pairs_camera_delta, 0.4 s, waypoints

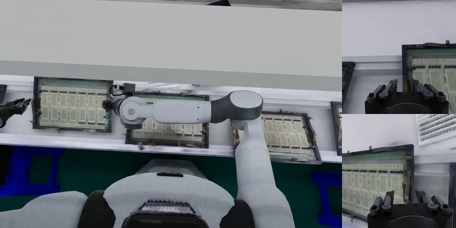R -271 -47 971, -50 -13 86, 86 2 51, 47. L -637 -62 965, 3 -44 90, 100 5 -1, 29. Camera 1022, 0 -25 -97

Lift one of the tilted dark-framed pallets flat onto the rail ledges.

R: position x=+0 y=-6 z=-24 rotation rx=+0.0 ry=+0.0 rz=+0.1 grip=+1 | L: position x=+3 y=+5 z=+15 rotation rx=-0.1 ry=+0.1 rz=+0.1 grip=+1
